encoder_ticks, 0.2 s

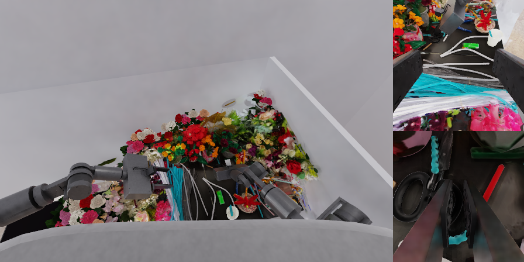R joints 128 -91 -131 -39 4 34 30, 593 -146 16, 64 11 -76, 17 -99 -1, 9. L joints -101 -58 150 -114 -40 40 19, 414 133 255, 21 -77 -61, -97 -26 0, 68. Torso joints 207. Base. Camera 63 3 970, 64 1 -77, -1 -100 -2
3499,1010,560,1602,2099,2436,2386,9,904,1390,3757,746,1596,2499,2267,68,207,0,0,2048

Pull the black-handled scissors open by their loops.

3499,1010,560,1602,2099,2436,2386,1,904,1390,3757,746,1596,2499,2267,68,207,0,0,2048
